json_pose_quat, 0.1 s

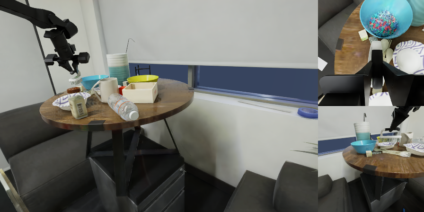R 462 198 130, 34 32 -88, 68 -74 0, 13. Camera 76 -619 230, 74 56 -36, 59 -81 -5
{"arm": {"position": [0.462, 0.198, 0.130], "rotation": [0.089, -0.904, -0.353, -0.223], "gripper": 0.013}}

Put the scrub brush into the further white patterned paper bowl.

{"arm": {"position": [0.502, 0.151, 0.139], "rotation": [0.098, -0.897, -0.349, -0.252], "gripper": 0.000}}
